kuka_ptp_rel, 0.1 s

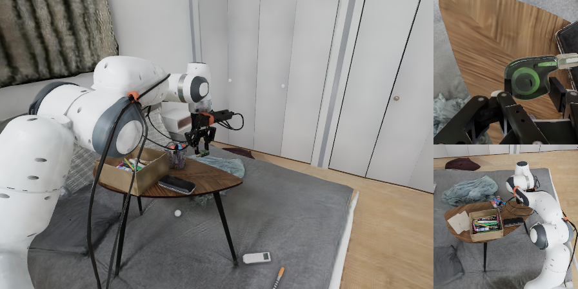R joints -23 32 27 -76 -16 103 -56, 697 -44 143, -1 -2 -100, -88 48 0, 46. Camera -84 -475 567, 83 38 -41, 42 -91 -1

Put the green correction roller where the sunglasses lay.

PTP_REL {A1 -0.28, A2 0.83, A3 -0.32, A4 -0.22, A5 -0.27, A6 0.94, A7 -0.43}
GRIP(5.6)
